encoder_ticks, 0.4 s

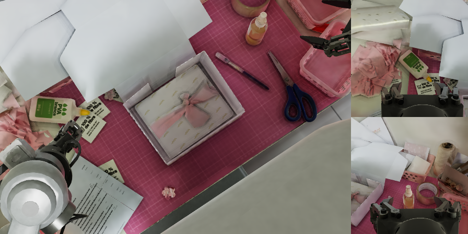R joints 82 -73 -87 116 3 -29 -80, 289 -448 201, 72 32 -61, 41 -91 0, 89. L joints 49 -53 9 -128 -107 32 -86, 383 103 146, 48 -12 -87, 11 -97 19, 72. Camera 120 -8 1068, 17 -11 -98, -55 -84 0
2982,1222,1063,3368,2083,1722,1140,89,2608,1444,2145,593,831,2409,1067,72

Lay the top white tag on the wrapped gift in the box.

2982,1222,1063,3368,2083,1722,1140,89,2174,1463,2554,771,495,2122,1052,71
